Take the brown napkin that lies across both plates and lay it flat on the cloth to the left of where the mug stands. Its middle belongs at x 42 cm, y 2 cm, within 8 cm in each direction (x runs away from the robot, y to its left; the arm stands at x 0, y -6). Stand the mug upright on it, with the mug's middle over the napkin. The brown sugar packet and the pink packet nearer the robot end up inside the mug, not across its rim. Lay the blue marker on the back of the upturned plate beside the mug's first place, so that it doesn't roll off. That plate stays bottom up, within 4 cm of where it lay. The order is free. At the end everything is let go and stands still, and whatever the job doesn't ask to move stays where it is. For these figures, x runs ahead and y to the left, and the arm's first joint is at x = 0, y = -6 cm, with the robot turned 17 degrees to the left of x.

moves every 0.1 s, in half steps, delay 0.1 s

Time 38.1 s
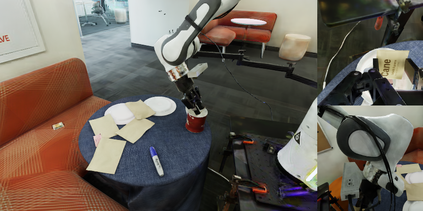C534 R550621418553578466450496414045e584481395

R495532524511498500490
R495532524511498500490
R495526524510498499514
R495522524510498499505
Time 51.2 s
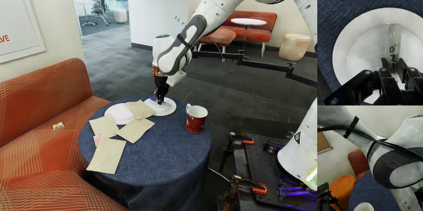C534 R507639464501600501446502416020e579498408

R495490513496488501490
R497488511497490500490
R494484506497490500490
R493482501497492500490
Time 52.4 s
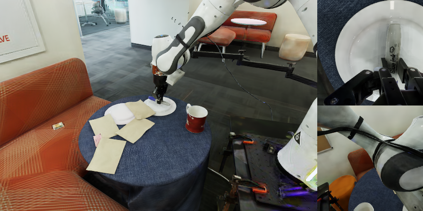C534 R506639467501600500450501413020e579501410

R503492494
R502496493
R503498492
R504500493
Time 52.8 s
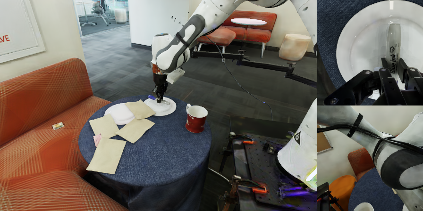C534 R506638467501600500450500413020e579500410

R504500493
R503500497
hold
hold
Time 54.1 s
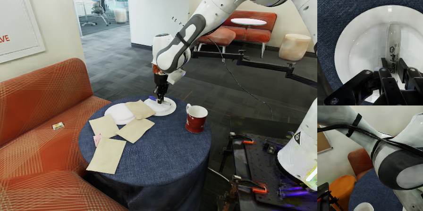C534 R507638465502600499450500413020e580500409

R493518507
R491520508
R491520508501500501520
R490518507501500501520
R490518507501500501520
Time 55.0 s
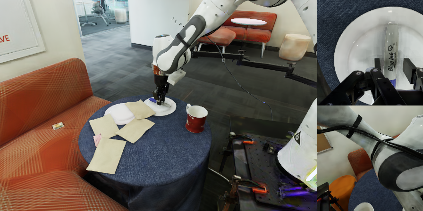C534 R507640465502600499450500413040e579500409

R490508510
R491504508
R494500506
hold
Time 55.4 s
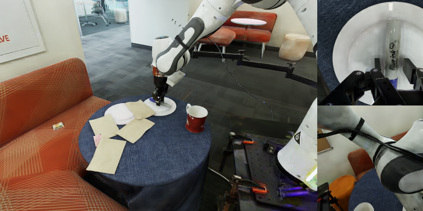C534 R506641466501600499450500413040e579502410

hold
R501474499501496499500
R501450499
R484432501500480500500
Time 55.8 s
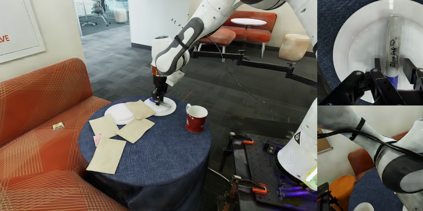C534 R505641467501600500450500413040e578502410

R472418502499464499500
R462426500497452497500
R459442500497448494500
R460462502497446494512
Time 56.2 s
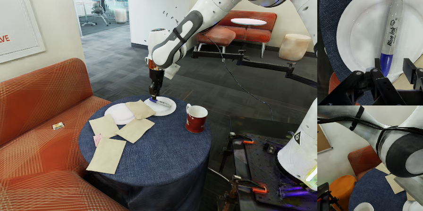C534 R499632468499600501465501406040e578500409

R462474506497446494512
R453486512499444493509
R446492516500444494500
R443496518500444494500
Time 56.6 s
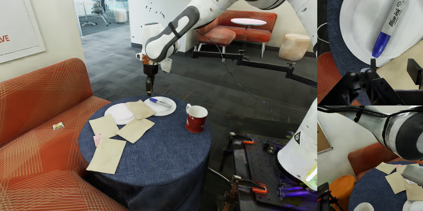C534 R491627469499600501492501400052e577502409

R441498520500444494500
R446502521500444494500
R448504524500446494500
R454508524500452494500
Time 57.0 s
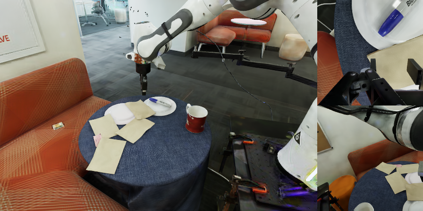C534 R482627470499600501520501402052e573509410

R461512523499458496500
R468512522500466497500
R475512521502474496500
R484506518502482496500
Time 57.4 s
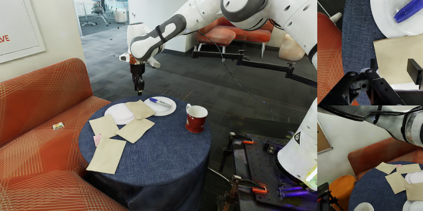C534 R476629471499600500540501408052e569517410

R490506515500484494500
R493506513500486494500
R494508514502484496500
R495510513502484496500
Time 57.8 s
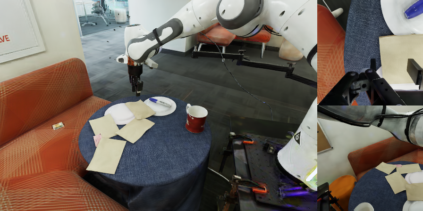C534 R473630472499600500548501412052e567522410

R497508511502488496500
R501502510499492496500
R504496510499496496500
R507494510
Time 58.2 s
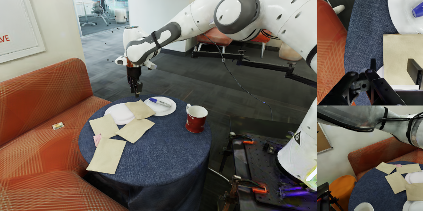C534 R471632472499600501553501415052e566525410

R508492509
R510492507
R508494506
R506496506
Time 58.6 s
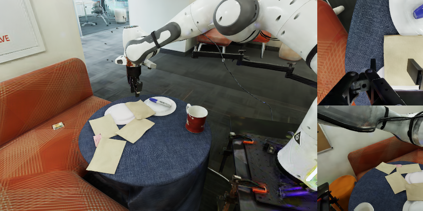C534 R472632473500600501553500415052e566526410

R504500504
hold
hold
hold
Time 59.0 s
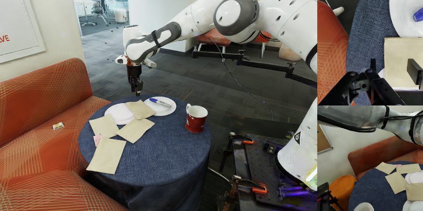C534 R472632474501600500553500415052e566527410

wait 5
R499522501
R498544504
R498564504
R494576506
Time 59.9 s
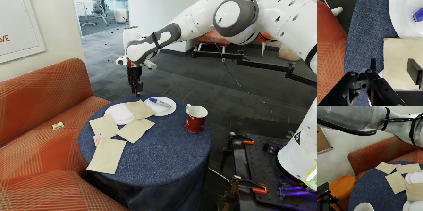C534 R473634473501600499553499415052e566529410

R493564507
R490546510506498503500
R488526511507496502500
R488514514508496503500
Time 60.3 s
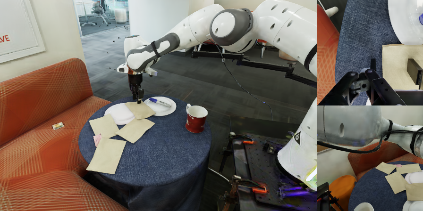C534 R474643472502600498553497415052e565535410

R490510512507498504500
R491510511506498503500
R493510510506498503460
R493510510506498503460
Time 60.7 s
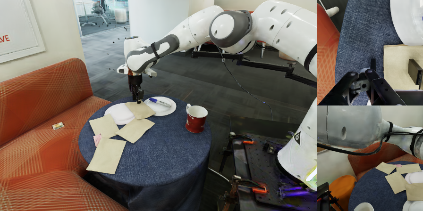C534 R473644472502600498553497415050e565536410

R491508508506498503460
R491506508506498503461
R491508508506498503470
R496510504504498502479
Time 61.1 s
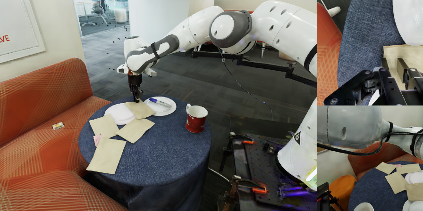C534 R473644473501600499553499415016e565536410

R499510499501500501489
R499508499500500500491
R500508497499500501491
R500508497499500501491
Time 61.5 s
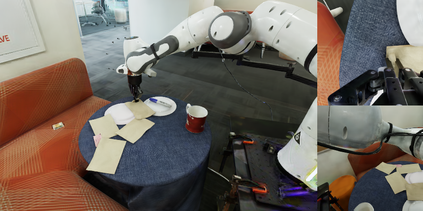C534 R472644474501600501554500416009e564536410

R500508497
R500508497
R500508497
R500508497
R502490496
R503474494
R504456493
R504440490
R507440490
R510446490
R513456490
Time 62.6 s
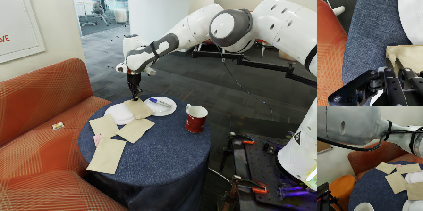C534 R471641474500600502555501416009e564534410

R514466489
R513470488
R512474489
R509480486
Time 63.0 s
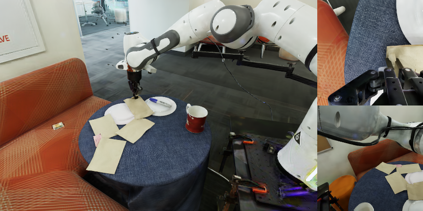C534 R472638475500600502554501416009e565531410

R507492485
R503502486
R502506490
R499506496
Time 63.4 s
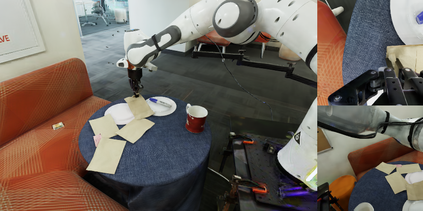C534 R473636473501600501554500416009e566528410

R497504500
R496500504
R496500504
R496500504
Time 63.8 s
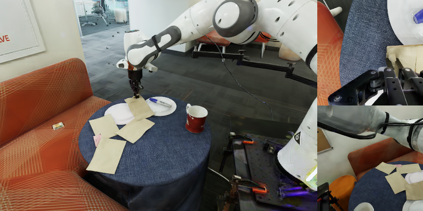C534 R473636472501600500554499416009e566528410

R496500504
R496500504
R496500504
R496500504
R497502503
R497502503
R499504501
R499504501
R499504501
R499504501
R499476501501502499491
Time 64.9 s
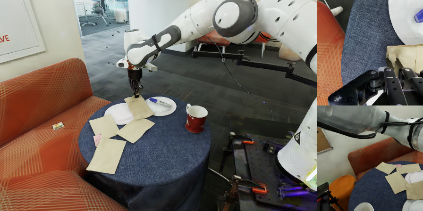C534 R473636473501600500554500416009e566527410

R500448500501506499491
R500402500501510499491
R507362496500514497492
R516336488499516496491
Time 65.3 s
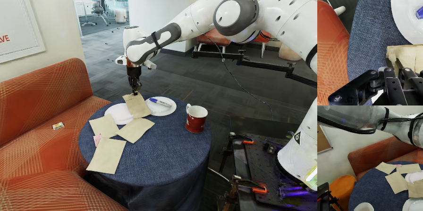C534 R471630474499600501551502414009e566525410

R525324477497518497491
R544344442496518496491
R563368410496520493491
R579414389496518493491
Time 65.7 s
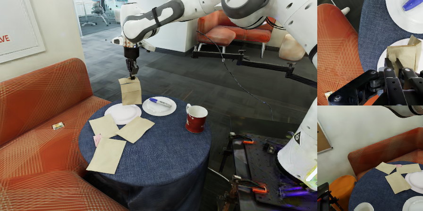C534 R469606473497600502543503410009e569512407

R591450381497516491491
R594476384499514493491
R582492412499512496491
R579496414500512497491
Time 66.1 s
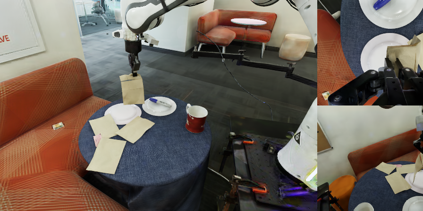C534 R475598459500600501537501407009e575496402

R577496413501512499491
R577494404501512499491
R570492420501510499491
R571490418501510499491
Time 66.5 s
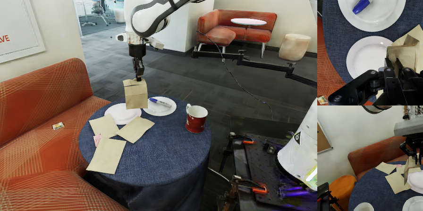C534 R481599448501600500533500406009e579487398

R573490417501512501491
R577492407501514501491
R570492425501512501491
R573490423503512500491
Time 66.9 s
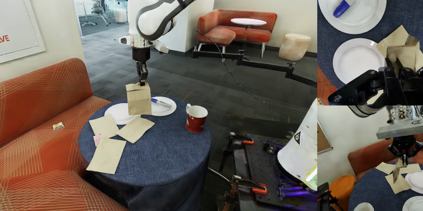C534 R485599437501600499529499404009e583480392

R573490420503512500491
R576490411503512500491
R570490428503510500491
R571490427503512500491
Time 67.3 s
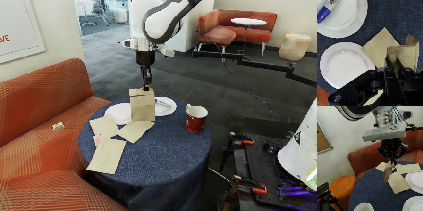C534 R491599426501600499525499403009e586474386

R573492425504514502491
R576494414504514502491
R567492431504512502491
R570492428506512500491
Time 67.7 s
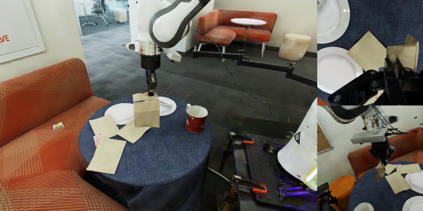C534 R496599415501600498521498402009e589469380

R570490425506512500491
R574492416504514502491
R565492432504512502491
R568492432506512500491
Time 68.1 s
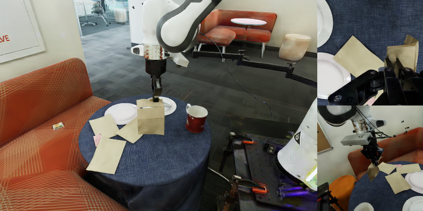C534 R501599404501600498517498401009e593466373

R571492433507514502491
R574494421507514502491
R565494438507512502491
R568494438507512502491
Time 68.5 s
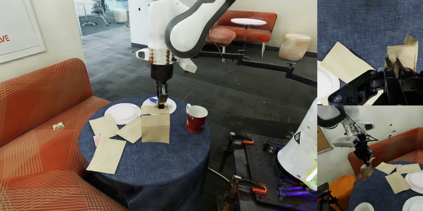C534 R506599393502600498513497401009e596462365

R570492437507514502491
R574494427507516502491
R565494444507512502491
R575508454507514502491
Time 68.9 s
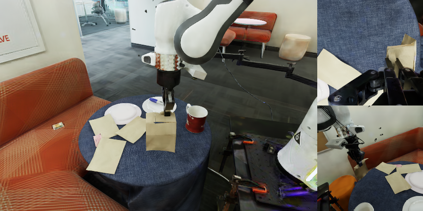C534 R511598381502600497509497400009e600460357

R583524463507518502491
R576526475507516502491
R560534514507512502491
R544538552507510504491
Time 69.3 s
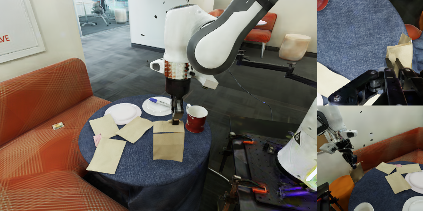C534 R518601374502600498504498400009e603459352

R533544582506508503491
R531540576504506502491
R525554576
R521562574
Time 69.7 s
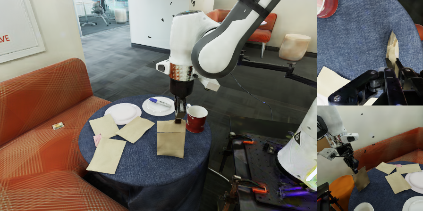C534 R521606382501600500501500400009e601460356

R515568580
R511556561
R508566555
R507572554
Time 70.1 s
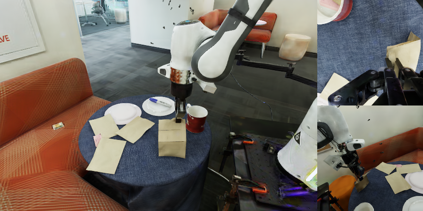C534 R522613392501600500501500400009e596463366

R507582557
R509570544
R506576538
R506574533
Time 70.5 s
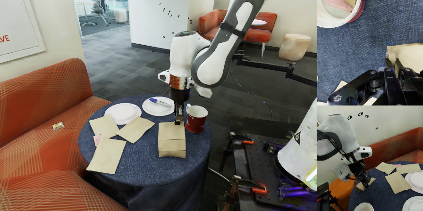C534 R523623400501600500501500400009e591468377

R505572531
R506560524
R505554517
R505546511
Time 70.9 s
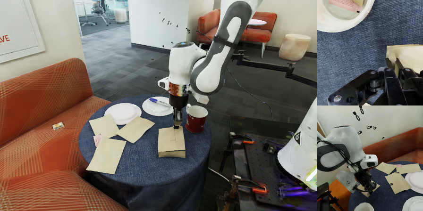C534 R523632404501600499500499400009e585474385

R505540509
R507534507
R508528506
R508520506
